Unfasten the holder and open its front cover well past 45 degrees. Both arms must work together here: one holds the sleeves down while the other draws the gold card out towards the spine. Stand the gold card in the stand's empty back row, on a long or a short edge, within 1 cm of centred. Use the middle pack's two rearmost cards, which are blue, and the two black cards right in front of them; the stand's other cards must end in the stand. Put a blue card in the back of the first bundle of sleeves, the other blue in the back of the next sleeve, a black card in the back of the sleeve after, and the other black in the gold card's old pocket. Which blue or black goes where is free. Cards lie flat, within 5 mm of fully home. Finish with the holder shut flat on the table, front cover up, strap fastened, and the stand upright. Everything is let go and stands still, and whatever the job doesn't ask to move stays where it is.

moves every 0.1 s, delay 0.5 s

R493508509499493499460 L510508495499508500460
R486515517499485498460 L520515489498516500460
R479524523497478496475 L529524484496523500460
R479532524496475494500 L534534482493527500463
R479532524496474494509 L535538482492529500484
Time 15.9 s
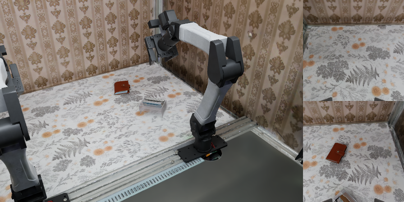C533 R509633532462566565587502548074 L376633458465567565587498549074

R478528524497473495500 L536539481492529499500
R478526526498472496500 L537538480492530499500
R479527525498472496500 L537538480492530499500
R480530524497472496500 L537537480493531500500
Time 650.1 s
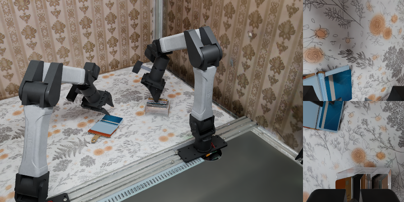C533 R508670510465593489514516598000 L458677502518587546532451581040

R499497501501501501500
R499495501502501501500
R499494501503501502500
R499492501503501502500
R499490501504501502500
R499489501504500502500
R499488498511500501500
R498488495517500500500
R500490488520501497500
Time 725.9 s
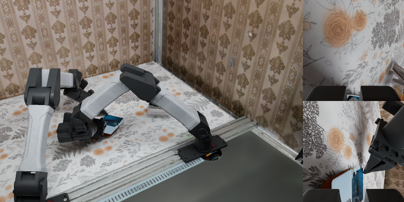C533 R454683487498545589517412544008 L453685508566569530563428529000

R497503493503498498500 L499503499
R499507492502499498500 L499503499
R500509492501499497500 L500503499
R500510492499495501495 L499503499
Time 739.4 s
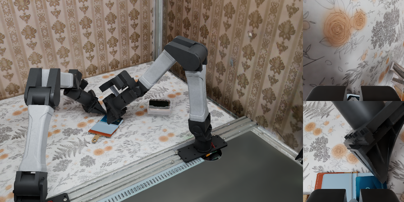C533 R456686492427567513534519592000 L453685507566569529563428528000

R501503502 L499502500
R502503502 L499503500
R502503502 L499502500
R502503502 L499502500
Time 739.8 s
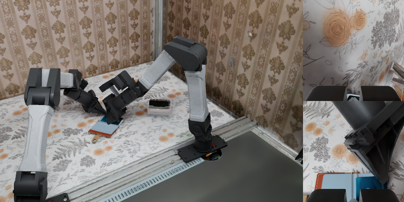C533 R456686492427567513534519592000 L453685507566569529563428528000

R502503502 L499503500
R502503502 L499502500
R502503502 L500503500
R502503502 L499503500
R502503502 L499503500
R502503502 L499503500
R502503502 L499502500
R502503502 L499502500
R502503502 L499502500
R502503502 L500502500
R502503502 L500502500
R502503502 L498499499
R502503502 L496496498
R502503502 L495493498
R502503502 L493490498
R502503502 L492487497
R502503502 L491485498
R502503502 L491482498
R502503502 L491480499
R502503502 L490477501
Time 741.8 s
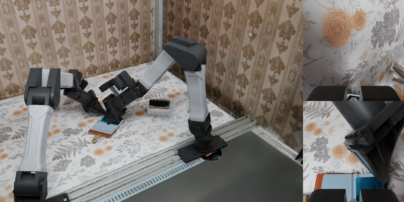C533 R456686492427567513533519592000 L453685507566569529563428528000

R502503501 L489475502503499500500
R503503501 L484473498505493499514
R503503501 L480472495507488498512
R503503500 L477471489506483497510
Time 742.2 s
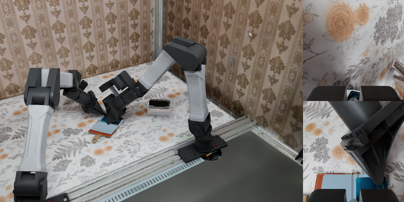C533 R455686492426566513533519592000 L453685505567570526563428530000

R503503498 L474473488504480497500
R503503497 L477471487504479496500
R503502496 L481469487504479495500
R502502495 L487465484504478495514
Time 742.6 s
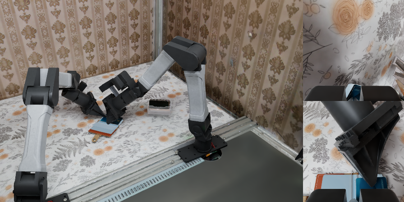C533 R455686493426566514534518592000 L452684502567570526563428530007

R502502495 L491467481503475496514
R502502495 L496470478502473497507
R502502495 L500473476501472496500
R502503495 L504471481503472496500
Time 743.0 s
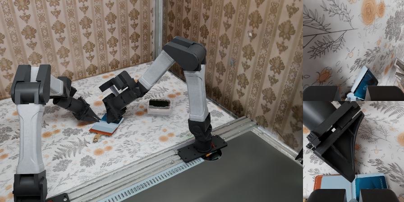C533 R455686494427566516535517592000 L446685495562568539557427537009

R502503495 L507470485504474495500
R501502495 L506466497506480494500
R501502495 L506467503507484494500
R501502495 L508468506508487493500
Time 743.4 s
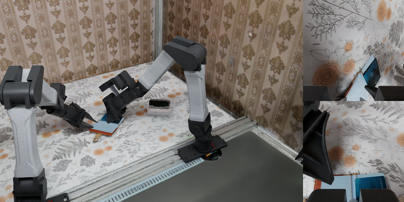C533 R455686494426566516535517592000 L443683487553568551549426547023

R501502495 L509468506508491493500
R501502495 L511470506507492493500
R501502495 L513471506507494493500
R501502495 L515473505507495493500
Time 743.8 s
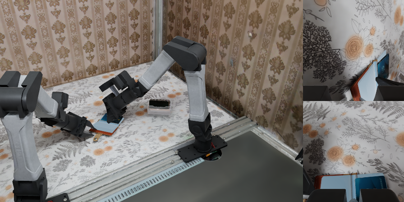C533 R456686494427566517536516592000 L444685476536571560538430560022

R501502495 L517474505507495492500
R501502495 L517476504507495492500
R501502496 L517477503506495492500
R501502497 L515477503506497492500
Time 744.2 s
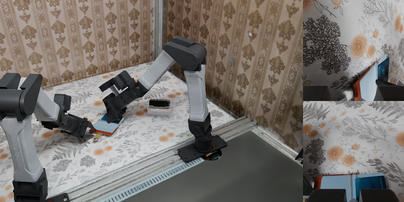C533 R456686494427566516536516592000 L444685476528571564533430563022

R501502497 L514477503505499492500
R501502497 L514477503505501491500
R501502497 L514477503505502492500
R501502497 L515478503505502492500
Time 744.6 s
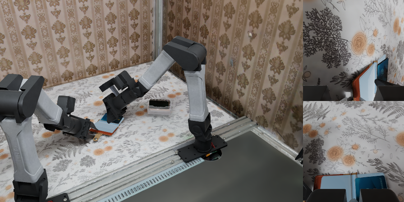C533 R456686494427566516536516592000 L446685475523570567530429564022

R501502497 L515477503505502492500
R501502497 L515477503505503492500
R501502497 L515477503505503492500
R501501497 L515477503505503491500
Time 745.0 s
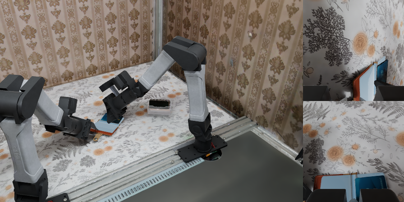C533 R456686494427566516536516592000 L446685475520570569527429564022

R501501497 L515477503505503491500
R501501497 L515477503505503492500
R501501497 L515477503505503492500
R501501497 L515477503505503492500
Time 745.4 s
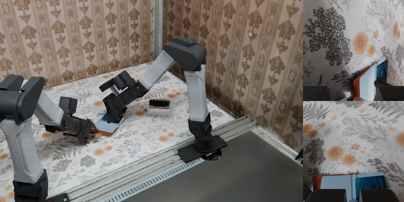C533 R456686494427566516536517592000 L446685475520570569527428565022

R501501497 L515477503505503492500
R501501497 L515477503505503492500
R501501497 L515477503505503491500
R501501497 L500500500500500500500
R501501497
R501501497 L502499500
R501501497 L502498500
R501501497 L502496501
R501501497 L502494501502501499500
R501501497 L502491502
R501501497 L502489502503501499500
R501501497 L502487503504501499500
R501501497 L502485503504501498500
R501501497 L502483504505501498500
R501501497 L503480504506501498500
R501501497 L503481504506501498500
R501501497 L503481504506501498500
R501501497 L503481504505501498500
R501501497 L502481504505501498500
R501501497 L503481504505501498500
R501501497 L503481504505500497500
R501501497 L504481506505500496500
R501501497 L504483507505501496500
R501501497 L504486506504501496500
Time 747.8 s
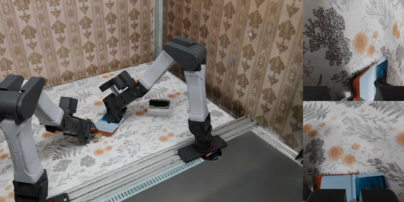C533 R456686494427566516536517592000 L446685475519570569527429564022

R501501497 L503490506503500497500
R501501497 L504491505502500497500
R501501497 L503493505502500498500
R501502497 L502494505
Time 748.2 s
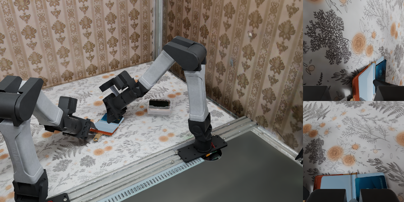C533 R456686494427566516536517592000 L446683475518569570528428563022

R501501497 L502494505
R501501497 L501495504
R501501497 L501496504
R501501497 L501496503
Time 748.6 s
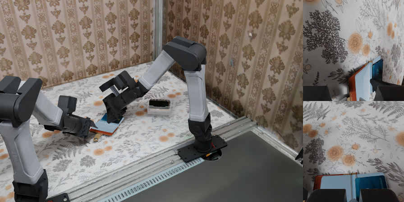C533 R456686494427566516536517592000 L446682475519568571528427562022

R501501497 L500498502
R501501497
R501501497
R501501497
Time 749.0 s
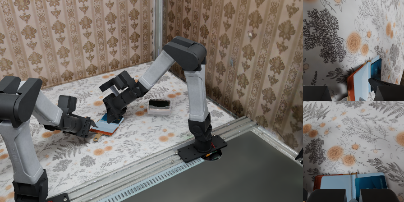C533 R456686494427566516536517592000 L446681476520567572527426562022

R501501497 L502500502500500499500
R501501497 L504500503500500498500
R501501497 L506501504499500497500
R501501497 L508504502498501497500
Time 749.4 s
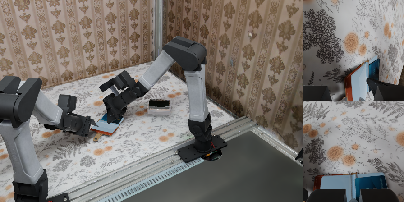C533 R456686494427566516536517592000 L446681476520566572526426561022

R501501497 L509507501497501497500
R501501497 L510510500497501497500
R501501497 L509512500496501496500
R501501497 L509513499495501496500
R501501497 L506513499495501498500
R501501497 L505512498496501499500
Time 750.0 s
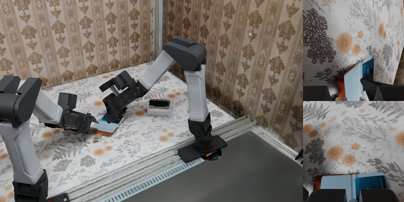C533 R456686494427566516536517592000 L448678478521564574524423559022

R501501497 L504512497497501500500
R501501497 L503514497496500500500
R501501497 L502516496496500500500
R501501497 L502517496496500500500
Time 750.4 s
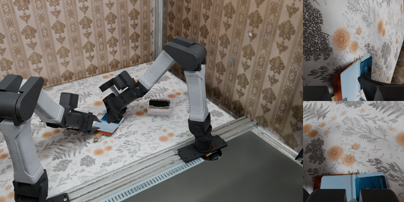C533 R456686494427566516536517592000 L450678480524563574521423559022

R501501497 L502517496496501500500
R501501497 L501518495495501501500
R501501497 L501519494495501501500
R501501497 L501517495495501501500
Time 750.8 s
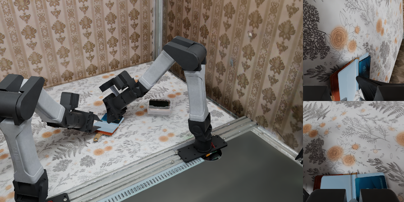C533 R456686494427566516536517592000 L450678480525563574521422559022

R501501497 L501517495495501501500
R501501497 L501517496496501501500
R501501497 L501517496496501501500
R501501497 L501516496496501501500
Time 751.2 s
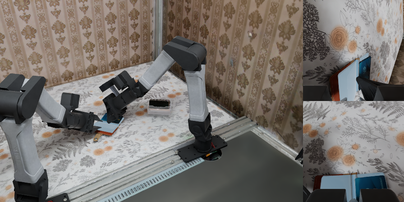C533 R456686494427566516536517592000 L451678481525562574520422559022

R501501497 L501515495495501501500
R501501497 L501514495496501501500
R501501497 L501514495496501501500
R501501497 L501514495496501501500
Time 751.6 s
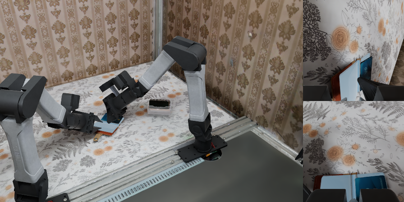C533 R456686494427566516536517592000 L451679481525563574520422559022

R501501497 L501512495497500501500
R501501497 L501507496
R501501497 L500504497
R501501497 L499504498
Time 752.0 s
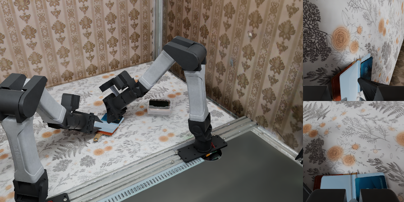C533 R456686494427566516536517592000 L451680481525563574520422559022

R501501497 L498504498
R501501497 L498504498
R501501497 L499503498
R501501497 L499503498
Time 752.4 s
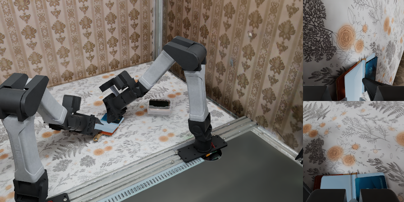C533 R456686494427566516536517592000 L451682480525564572521424561022

R501501497 L499503497
R501501497 L499503498
R501501497 L499503498
R501501497 L499502499
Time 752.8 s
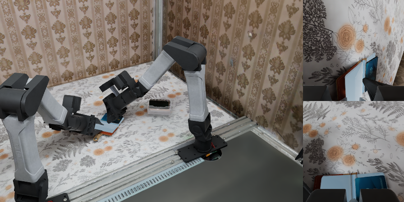C533 R456686494427566516536517592000 L451682480525565572521424561022

R501501497
R501501497
R501501497
R501501497
R501501497 L500500501
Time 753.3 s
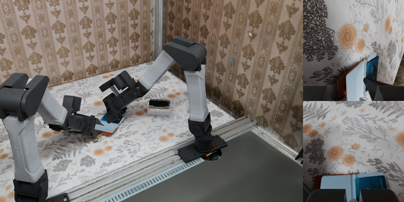C533 R456686494427566516536517592000 L451682480525565572521424561022

R501501497 L500500502
R501501497 L501499503
R501501497 L501499505
R501501497 L502497506
R501501497 L503496507
R501501497 L503494509
R501501497 L503493510
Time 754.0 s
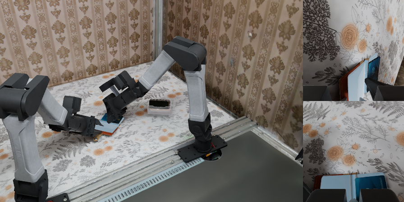C533 R456686494427566516536517592000 L451683480525565572521424562022

R501501497 L504493511
R501501497 L504492512
R501501497 L504492512
R501501497 L504492512
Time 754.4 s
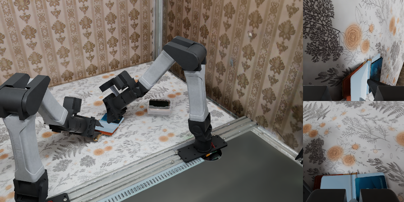C533 R456686494427566516536517592000 L451684479525566571521425563022

R501501497 L504492513
R501501497 L504492513
R501501497 L504492513
R501501497 L504492512
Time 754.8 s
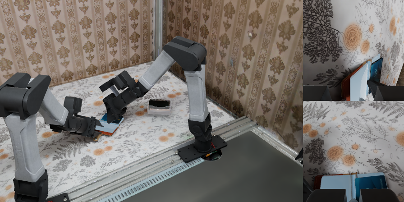C533 R456686494427566516536517592000 L452685480525566571521425563022

R501501497 L504492512
R501501497 L504492512
R501501497 L504492512
R501501497 L504492512
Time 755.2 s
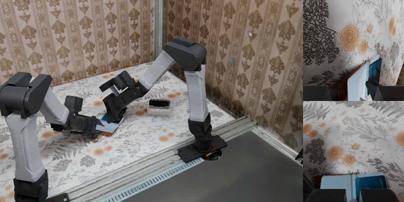C533 R456686494427566516536517592000 L452685481525566571521425563022

R501501497 L504492512
R501501497 L504492511
R501501497 L504492512
R501501497 L504492511
R501501497 L504492511
R501501497 L504492511
R501501497 L504492511
R501501497 L504492511
R501501497 L503492511
R501501497 L503492511
R501501497 L503492510
R501501497 L503492510
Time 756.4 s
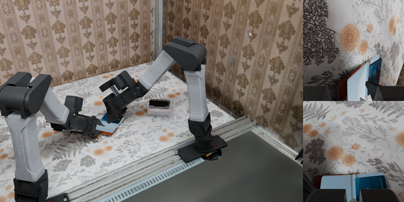C533 R456686494427566516536517592000 L452685481525567571521425563022

R501501497 L503493510
R501501497 L503493509
R501501497 L503493509
R501501497 L503493509
R501501497 L503493509
R501501497 L503493509
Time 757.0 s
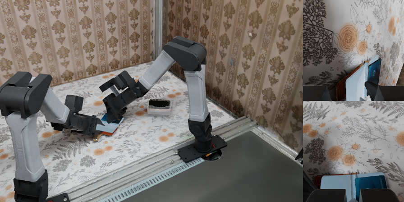C533 R456686494427566516536517592000 L452684482525567570521425563023

R501501497 L503493509
R501501497 L503493509
R501501497 L503493509
R501501497 L503493509
R501501497 L503493509
R501501497 L503492509
R501501497 L503491509
R501501497 L503490509503501499500
R501501497 L503489510504501499500
R501501497 L503488510504501499500
R501501497 L503487510504501499500
R501501497 L503486510504501499500
R501501497 L503485510505501499500
R501501497 L503485510505501499500
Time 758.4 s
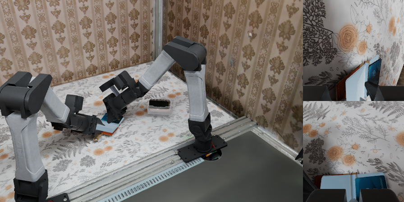C533 R456686494427566516536517592000 L452684482525567570521426564023

R501501497 L503486510505501499500
R501501497 L503486510505501499500
R500501497 L503486510505501499500
R501501497 L503486510505501499500
R500501497 L503486510505501499500
R501501497 L503486510505501499500
R501501497 L503486510505501499500
R500501497 L503486510505501499500
R500501497 L503486510505501499500
R500501497 L503486510505501499500
R500501497 L503486510505501499500
R500501497 L503486510505501499500
R500501497 L503486510505501499500
R500501497 L503486510505501499500
R501501497 L503487508504501499500
R500501497 L502487507504501499500
R501501497 L502488505504501499500
R500501497 L501489504504501499500
R501501497 L500490502503501499500
R500501497 L500491500503501499500
R500501497 L499492499503501500500
R500501497 L499493498
R500501497 L499492498
R500501497 L499492497
R501501497 L499492497
R501501497 L499492497
R500501497 L499492497
R501501497 L499493497
R500501497 L499493498
R500501497 L499496497
R500501497 L499499498
R501501497 L499501498
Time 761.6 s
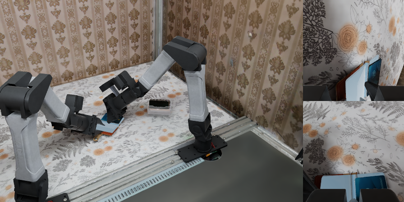C533 R456686494427566516536517592000 L452684482525567570521426564023

R501501497
R500501497
R500501497
R501501497
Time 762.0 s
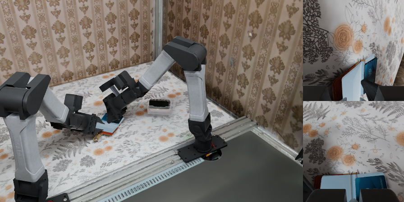C533 R456686494427566516536517592000 L452682482525565572521424562023

R500501497
R500501497 L500500501
R500501497 L501500502
R501501497 L501499503
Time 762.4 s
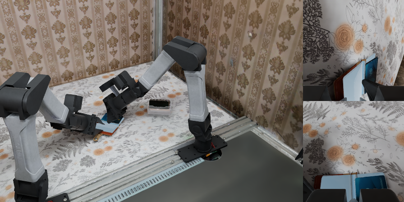C533 R456686494427566516536517592000 L452683481525565572522424562023

R500501497 L502499504
R500501497 L502499505
R500501497 L502498506
R500501497 L501498507
R501501497 L502498509
R501501497 L502497510
R500501497 L502497511
R500501497 L502497511
R501501497 L502498510
R500501497 L502499509
R500501497 L502499509
R500501497 L502500507
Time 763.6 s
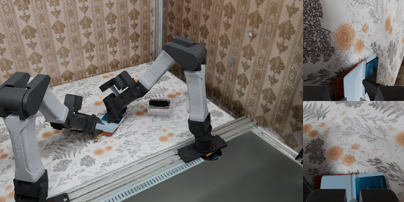C533 R456686494427566516536517592000 L452683481525566571522424562023

R500501497 L501502504
R500501497 L500503501
R500501498 L500502500
hold
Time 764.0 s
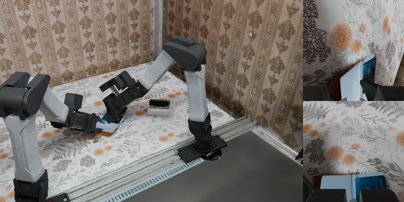C533 R456686494427566516536517592000 L452682483525565572522424561023

hold
hold
R500499499
R499497499500499501500
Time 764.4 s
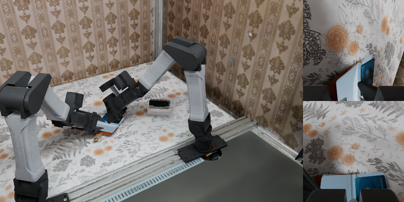C533 R456686494427566516536517592000 L453682484525565572522424561023

R498495500
R498493500500499502500
R498491500500499503500
R497490500501499503500
R496488500501499504500
R496487501502500504500
R498484502502500503500
R500480503502500503500
R500476505502500504500
R498472507503500505500
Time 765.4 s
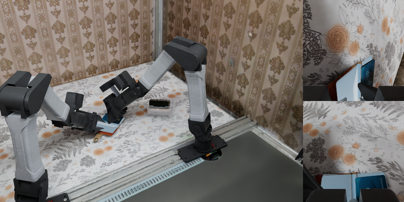C533 R456686493427566515535517592000 L453682484525565572522424561023

R498465513505500504500 L501498502499500500507
R497458518508500503500 L502496503498500500507
R494451524510499503500 L502493506
R488443531513499505500 L503491507500500500500
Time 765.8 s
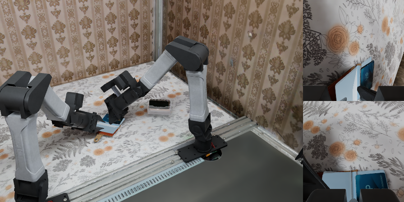C533 R458686492428568514535518592000 L453682484525565572522424561023

R485436536516499507500 L503492506
R479438536516499511500 L502494504
R482438537517499511500 L502494504499500500500
R494441536520498506500 L503493505498500501509
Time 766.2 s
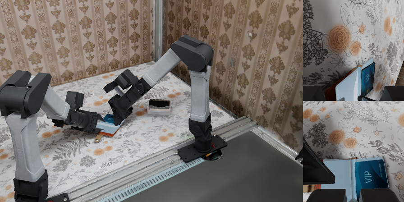C533 R465686489435575509536520591000 L453682484525567570522426563031

R504440537523496501500 L504490508498500501509
R509438541527495500500 L504488511498500501505
R512438545530495500500 L503489511
R503445542526497504500 L502492508499499501500
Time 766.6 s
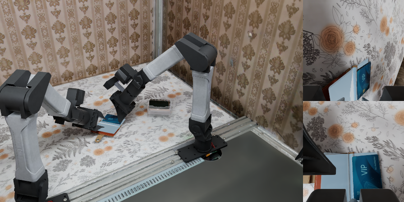C533 R469682491440580508534516593000 L453680486525568569522427564031

R506447541526497502500 L503492508498499501500
R513447540526496499500 L504491510496499502500
R507449537524497502500 L503491511
R504447539526497503500 L503490513499499501500
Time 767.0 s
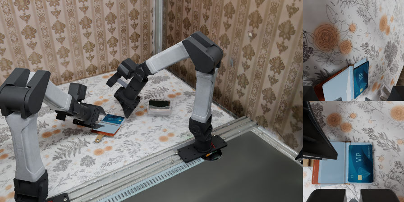C533 R478677492450586509528507596000 L454678487524571566523430567041

R506449537525497502500 L503494512498499501500
R509450536524498502500 L504496511498499501500
R502453535522499504500 L503496509
R501456533520499504500 L502497507499500501500
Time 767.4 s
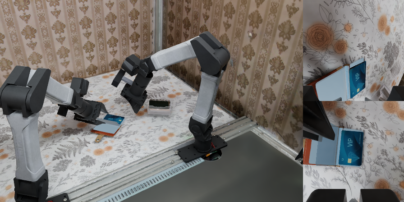C533 R487673496458590515522494597000 L455676490523575562524433571041

R501460530519499504500 L502498507
R500460530518500504500 L502499507499500501500
R500460528518500505500 L502499506
R500463526517500504500 L502499506499500501500
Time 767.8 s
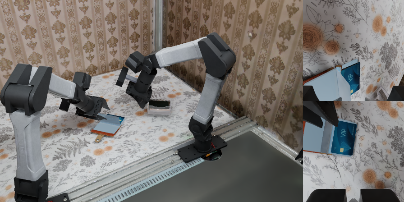C533 R493669499463590522515482597000 L456674493522576561525436572041

R499463526517500505500 L502498506
R501465525516501504500 L502498506499500501500
R501466524515501504500 L502499505
R499468523514501505500 L501499504
